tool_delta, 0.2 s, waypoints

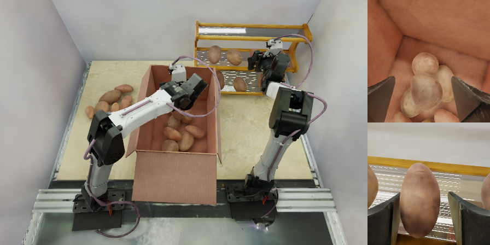R 358 686 733, -13 10 99, 99 1 13, 65. L -30 696 509, -24 59 77, 96 4 27, 82. Camera 859, 1 88 48, 100 -1 0

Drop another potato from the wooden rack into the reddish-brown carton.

R505495502501501500458 L481493502502495514501
